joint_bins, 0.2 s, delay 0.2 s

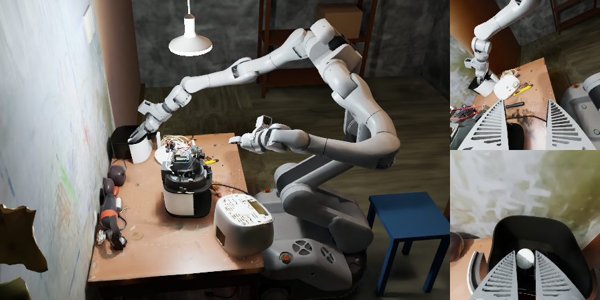R joints 0 -18 -38 -49 54 -39 -22, 829 -240 85, 72 -5 -69, -6 -100 1, 35. L joints 101 67 -44 -132 -27 0 -58, 353 137 265, 27 -77 -58, -91 1 -42, 83. Camera 583 1626 1269, -9 -82 -56, -99 11 0

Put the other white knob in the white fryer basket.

133 132 126 140 126 131 133 105 128 128 128 128 128 128 128 181
